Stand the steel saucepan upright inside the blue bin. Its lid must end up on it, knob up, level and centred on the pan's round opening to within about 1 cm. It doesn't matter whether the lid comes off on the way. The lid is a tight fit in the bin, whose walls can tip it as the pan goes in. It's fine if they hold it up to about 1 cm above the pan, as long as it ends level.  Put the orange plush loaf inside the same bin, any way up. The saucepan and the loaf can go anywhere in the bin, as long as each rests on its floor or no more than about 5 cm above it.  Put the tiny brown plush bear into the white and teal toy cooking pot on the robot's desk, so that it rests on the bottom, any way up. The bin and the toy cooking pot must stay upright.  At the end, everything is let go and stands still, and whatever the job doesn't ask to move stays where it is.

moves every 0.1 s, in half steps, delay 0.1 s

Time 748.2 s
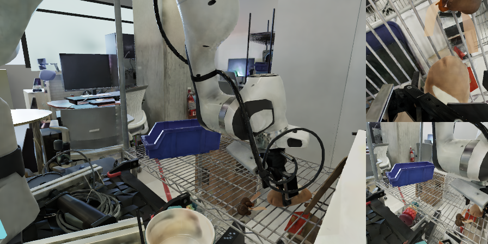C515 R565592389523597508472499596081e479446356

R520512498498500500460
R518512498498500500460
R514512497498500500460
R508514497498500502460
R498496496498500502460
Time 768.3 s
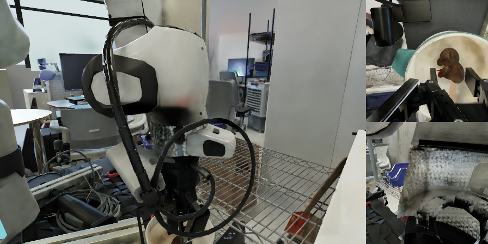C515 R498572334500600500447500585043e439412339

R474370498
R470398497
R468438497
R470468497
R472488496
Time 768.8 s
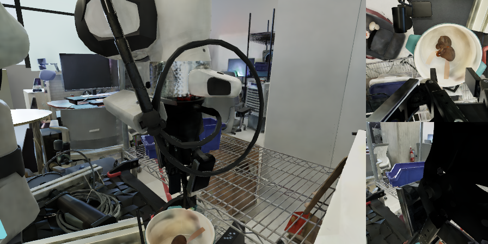C515 R498554334502600501446500584043e417406339

R474496496
R480496496
R490494501
R496494504
R500496504
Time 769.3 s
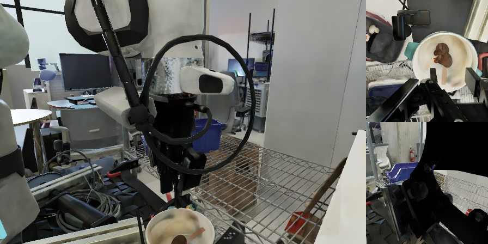C515 R495554334500600500445500584043e413406339

hold
hold
hold
hold
hold
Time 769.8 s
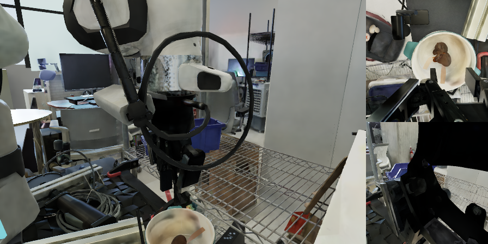C515 R495554334500600500446500584043e412406339

hold
hold
hold
hold
hold
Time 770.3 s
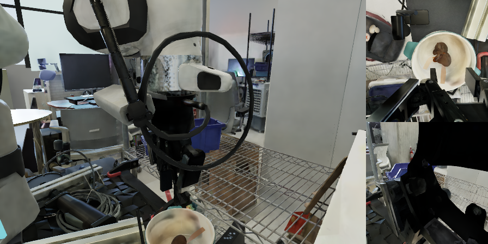C515 R495554334500600500446500584043e412406339

hold
hold
hold
hold
hold
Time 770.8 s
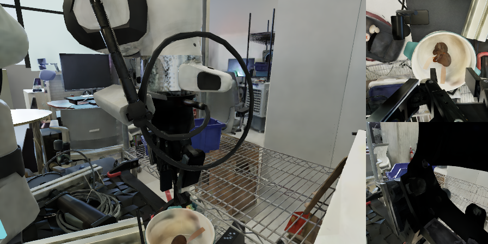C515 R495554334500600500446500584043e412406339

done
